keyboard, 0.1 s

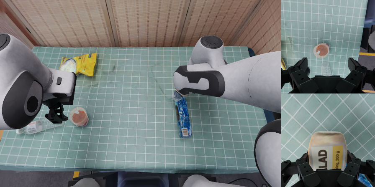R 224 753 354, 2 100 -1, 68 -2 -73, 70. L -276 554 185, -1 100 -2, 3 -2 -100, 85. Camera 850, -2 92 39, 100 2 0

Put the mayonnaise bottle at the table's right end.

R> d13 s6 q3 x40
